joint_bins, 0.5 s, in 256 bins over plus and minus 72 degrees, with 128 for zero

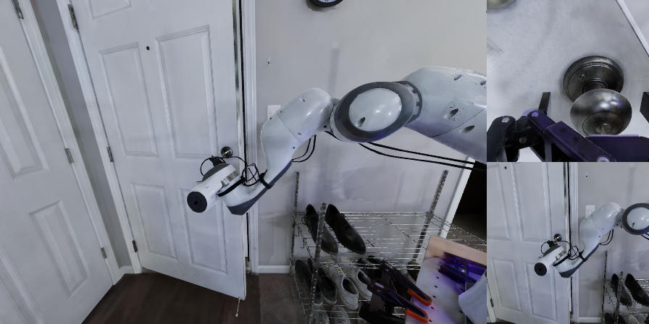R joints 24 58 10 -72 -99 105 -10, 800 206 175, 72 -67 -20, -61 -46 -64, 88. Camera 144 553 473, 79 -55 -27, -58 -81 -4

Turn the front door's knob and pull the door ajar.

135 120 131 117 132 119 131 254
